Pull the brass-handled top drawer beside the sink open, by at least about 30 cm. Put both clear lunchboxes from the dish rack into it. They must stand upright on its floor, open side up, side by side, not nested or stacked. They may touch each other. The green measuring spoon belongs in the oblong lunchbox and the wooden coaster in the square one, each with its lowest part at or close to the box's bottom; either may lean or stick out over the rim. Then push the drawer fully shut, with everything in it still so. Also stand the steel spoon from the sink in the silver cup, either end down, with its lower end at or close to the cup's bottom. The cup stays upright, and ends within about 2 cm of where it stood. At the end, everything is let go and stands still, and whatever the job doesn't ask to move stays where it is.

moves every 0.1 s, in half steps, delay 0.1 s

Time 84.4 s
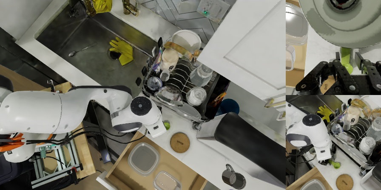C576 R520729269524597490533502594038e403608266

R504514501
R504510501
R502506501
hold
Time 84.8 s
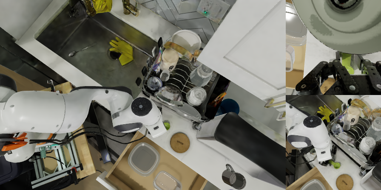C576 R520731269524597490533502594038e404608266

hold
hold
hold
hold
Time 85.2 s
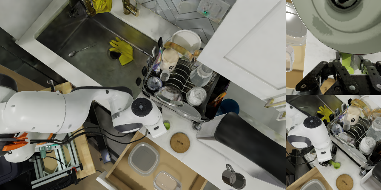C576 R520731269524597491532501595038e405608266

hold
R499500502502498499462
R499500502500498500462
R499500502500498500464
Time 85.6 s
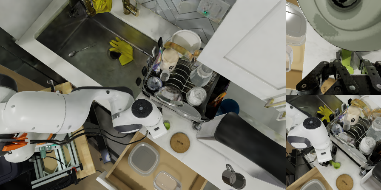C576 R521731269524597492531500595020e405608266

R499502502500500500480
R499502502500500500481
R499502502500500500481
R498502501500500500481
R498502501
R498502501
R498502501
R498502501
R496502501
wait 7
R506458486
R517416472498500501490
R527412444489500497490
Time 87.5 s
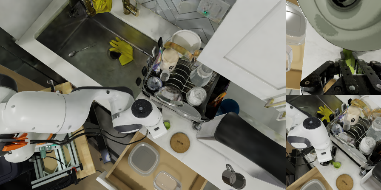C576 R521729268525597492531500595019e404608266

R531416422480500495490
R529436408473500493490
R527462400471502494490
R527480398469506492490
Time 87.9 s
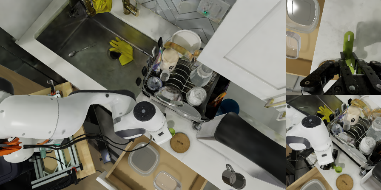C576 R526721257528595483530508595019e403607264

R532488397466506491490
R530490425474506491490
R536498425479504492490
R539502418479504494490
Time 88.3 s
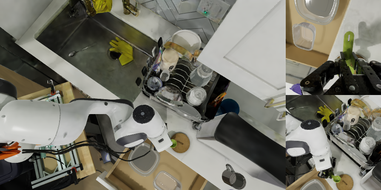C576 R527722246530591471531519593019e404608263

R542504402477504492490
R540500422481504493490
R537506420486504496490
R537510418491502496490
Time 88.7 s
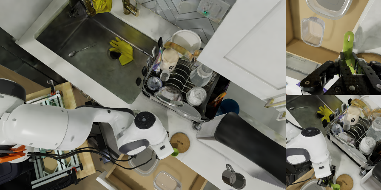C576 R529725235530589465532525591019e408610262

R539512405491500498490
R533506422492498500490
R533512420497498503490
R531518422502498506490
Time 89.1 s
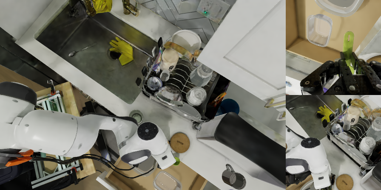C576 R531729224529588463532527591019e413612260

R532524416507496508490
R531516435506496505490
R531522435510496507490
R529530435515496510490
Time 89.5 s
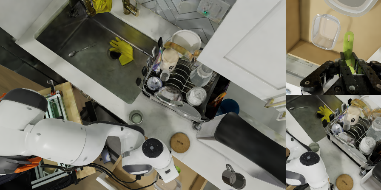C576 R532734213526591468530524592019e418616256

R529536427518496513490
R526524440514496511490
R526528438514496513490
R524532439519496515490
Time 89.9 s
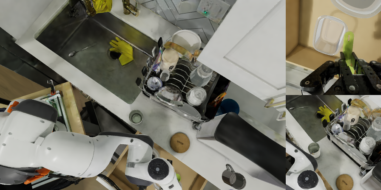C576 R532740203521595477527517595019e423620249

R524538433524494518490
R525526445518496511490
R527534444518496511490
R527546448518496511490
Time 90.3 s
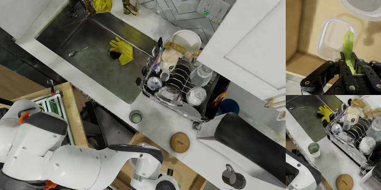C576 R532747194514598487525509596019e428627242

R525556449521494515490
R526570455517494510490
R525580466512496507490
R524578481509496504490
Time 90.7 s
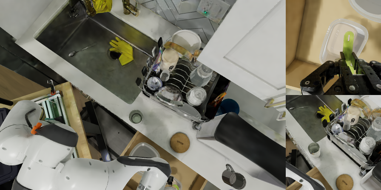C576 R532758187508600496523502597019e433635235

R522574496505498503490
R523562502
R523550502
R521538500
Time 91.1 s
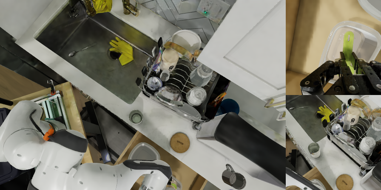C576 R532771188506600498523501597019e437643232

R522520498
R520514498
R520510498
R520508498
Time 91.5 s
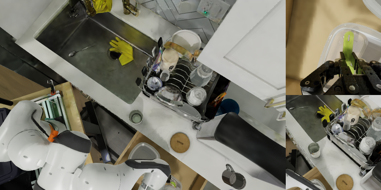C576 R532776188506600498523501597019e438646231

R520510498
R520510498
R520510498
R518510499
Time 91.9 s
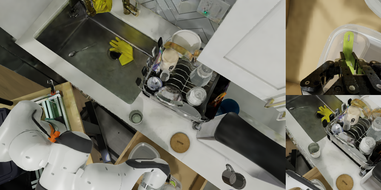C576 R531779188506600498523500597019e439647231

R520504498
R520498498
R520494498
R520490498
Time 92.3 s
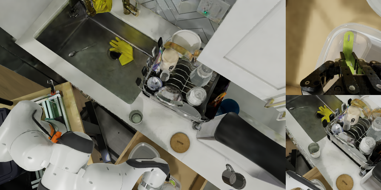C576 R531781188506600498523500597019e439649231

R520490496
R520490496
R518492497
R510496499
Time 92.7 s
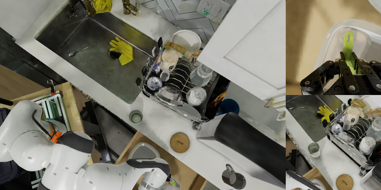C576 R533779188508600498523500597019e440649231

hold
hold
R495500497
R495500497
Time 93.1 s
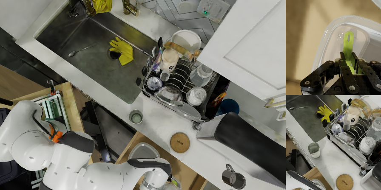C576 R534780189508600498523500597019e440649231

R497498497
hold
hold
hold
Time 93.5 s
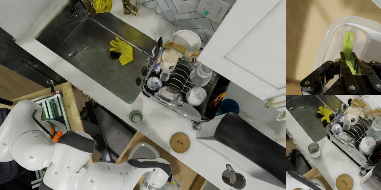C576 R534779188507600498522500597019e440650231

hold
hold
R498500501500500500514
R498500501500500500509
R498500501500500500509
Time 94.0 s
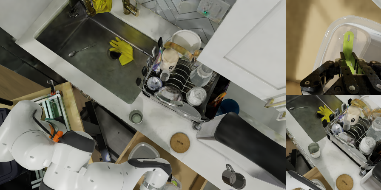C576 R534779188507600498522501597026e440650231

hold
hold
hold
hold
